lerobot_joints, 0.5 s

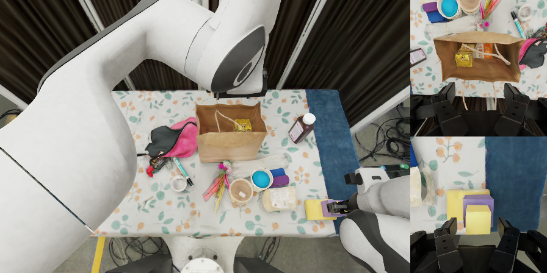R joints 17 -24 -59 -164 -38 145 -54, 286 -438 117, 0 0 -100, 4 -100 0, 58. L joints -29 9 -4 -97 4 110 97, 537 -81 366, 8 0 -100, -7 100 0, 70. Camera 206 -37 874, 38 4 -92, 4 -100 -3
{"right_j1.pos": 16.9, "right_j2.pos": -24.1, "right_j3.pos": -58.8, "right_j4.pos": -164.5, "right_j5.pos": -38.1, "right_j6.pos": 145.4, "right_j7.pos": -54.0, "right_grip.pos": 69, "left_j1.pos": -28.6, "left_j2.pos": 9.5, "left_j3.pos": -4.4, "left_j4.pos": -96.5, "left_j5.pos": 3.8, "left_j6.pos": 109.9, "left_j7.pos": 97.1, "left_grip.pos": 83}

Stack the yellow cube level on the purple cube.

{"right_j1.pos": 13.6, "right_j2.pos": -31.3, "right_j3.pos": -54.1, "right_j4.pos": -163.4, "right_j5.pos": -38.4, "right_j6.pos": 137.1, "right_j7.pos": -53.5, "right_grip.pos": 68, "left_j1.pos": -28.6, "left_j2.pos": 9.5, "left_j3.pos": -4.4, "left_j4.pos": -96.5, "left_j5.pos": 3.8, "left_j6.pos": 109.9, "left_j7.pos": 97.1, "left_grip.pos": 82}
